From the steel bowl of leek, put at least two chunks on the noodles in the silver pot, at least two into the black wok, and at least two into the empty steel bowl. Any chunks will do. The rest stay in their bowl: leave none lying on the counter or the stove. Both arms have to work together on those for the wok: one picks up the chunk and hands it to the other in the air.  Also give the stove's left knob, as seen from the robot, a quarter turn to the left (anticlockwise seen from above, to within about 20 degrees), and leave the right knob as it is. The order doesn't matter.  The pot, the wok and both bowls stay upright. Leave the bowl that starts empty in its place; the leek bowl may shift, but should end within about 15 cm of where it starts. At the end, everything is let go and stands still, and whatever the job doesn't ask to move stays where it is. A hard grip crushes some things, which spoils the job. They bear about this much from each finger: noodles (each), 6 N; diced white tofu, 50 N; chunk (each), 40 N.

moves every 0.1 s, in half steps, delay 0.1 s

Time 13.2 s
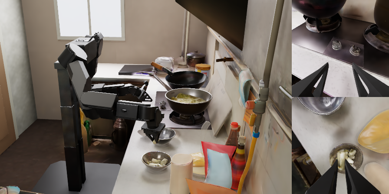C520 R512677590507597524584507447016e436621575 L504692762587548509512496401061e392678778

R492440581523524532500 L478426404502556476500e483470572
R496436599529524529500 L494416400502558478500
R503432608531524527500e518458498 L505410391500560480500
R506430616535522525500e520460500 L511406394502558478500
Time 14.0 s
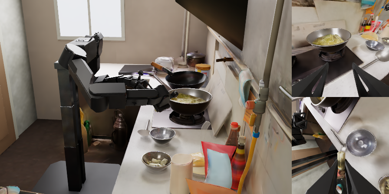C520 R515654637489568573540570441016e446614577 L506658722575521437435503424061e414671798

R507424630538522522500e524498516 L523420407498556484500
R506428620534522523500 L527434413497556492500
R502430622538522522500 L537446424498554496500
R500434621536522522500 L543452429496554500500
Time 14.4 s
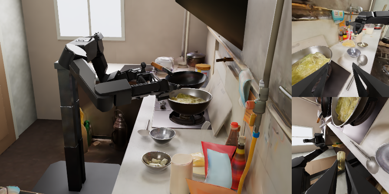C520 R519640662496543590514590458016e451619583 L510641704543512410410505458061e440663800

R496448601530518519500e512572539 L548462435499552506500
R496452583525512514500e508584543 L550466437499552508500
R498462559523510508500 L547474445499542506500
R497470534513506505500 L543484447499534508500
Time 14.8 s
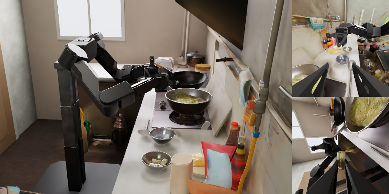C520 R519634679500528596500596472016e454629589 L516630695509509401400503491061e462653795

R501480506504504502500e495530515 L524496457499524508500
R502486498e494536517 L521502468501514506500
R498490500 L506506481500508504500
R497496494 L502510484
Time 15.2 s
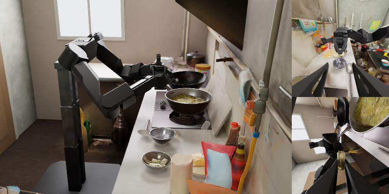C520 R519632680501526597498597474016e454634592 L520629691500508400400501500061e471648791

R501494490 L496510484
R501496490 L494508484
R501496490 L494508484
R501496492 L495508486
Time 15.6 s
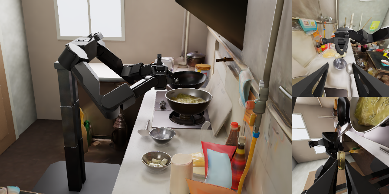C520 R519632680501526597499597474016e454634593 L520629691500508400400500500061e472648791

R501498492 L497506490
R501500492 L500502496
R501502492
hold
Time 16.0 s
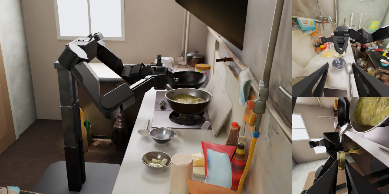C520 R519631679501526597499597474016e454634592 L519630690499509400400500501061e472648790

hold
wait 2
L500502480500492502500
L502506460501484506500
L486498445496486504500
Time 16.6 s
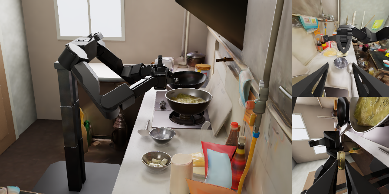C520 R519632679501526596499596474016e453634592 L522630685508511401400499492061e472650786

L481502448496488504500
L484504461496492504500
L489500471
L492500483
